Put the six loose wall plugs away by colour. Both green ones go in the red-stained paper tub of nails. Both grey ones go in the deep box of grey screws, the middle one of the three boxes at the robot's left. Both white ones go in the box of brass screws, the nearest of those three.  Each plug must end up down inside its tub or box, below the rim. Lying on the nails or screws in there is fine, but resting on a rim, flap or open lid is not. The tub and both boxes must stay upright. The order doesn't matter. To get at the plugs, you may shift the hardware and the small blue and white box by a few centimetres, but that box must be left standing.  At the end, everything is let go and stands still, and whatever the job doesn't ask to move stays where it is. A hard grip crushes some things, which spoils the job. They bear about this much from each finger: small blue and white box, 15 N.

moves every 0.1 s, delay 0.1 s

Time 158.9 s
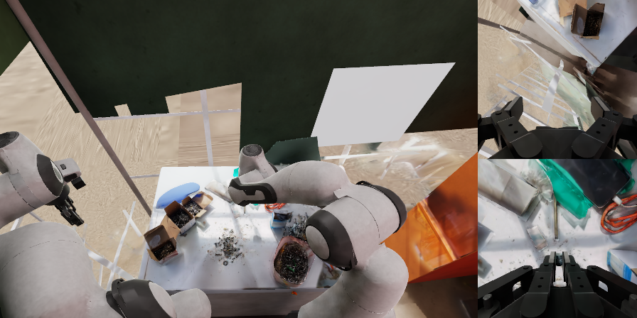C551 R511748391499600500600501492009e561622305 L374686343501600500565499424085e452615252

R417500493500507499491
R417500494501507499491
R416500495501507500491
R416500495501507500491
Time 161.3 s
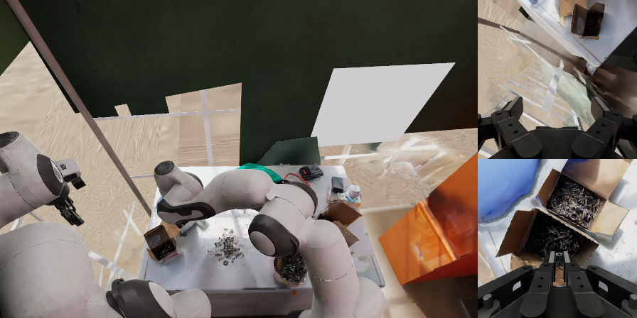C551 R440757380500600500597500474009e531644320 L374686343501600500565499424085e452615252

R502499498
R502500498
R502501498
R502501498
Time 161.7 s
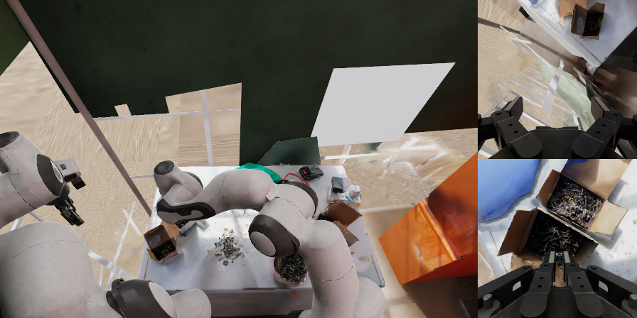C551 R440757380500600500597500474009e531644320 L374686343501600500565499424085e452615252

R502501499
hold
hold
hold
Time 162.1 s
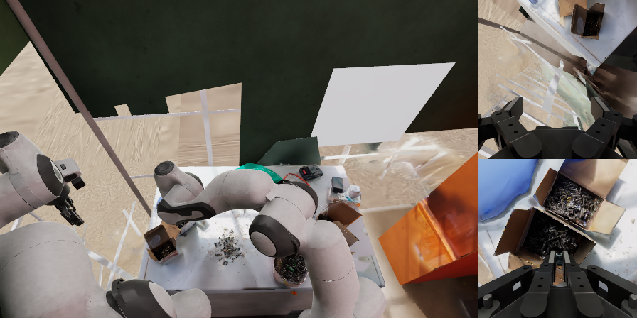C551 R441757379500600500597500474009e531644320 L374686343501600500565499424085e452615252

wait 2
R499507501
R500515501
R500523501
R499530502
R496531503
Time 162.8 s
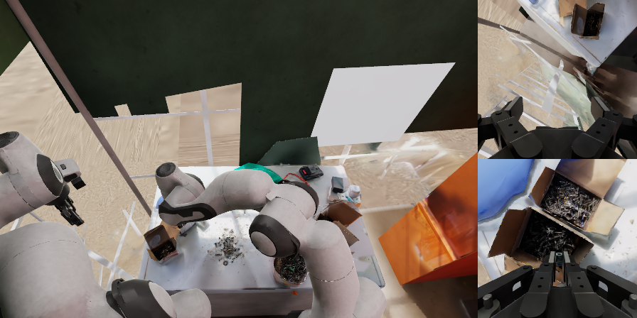C551 R442759379501600500597499474009e531644320 L374686343501600500565499424085e452615252

R494531503
R493526503
R492521503
R492514504500500501514
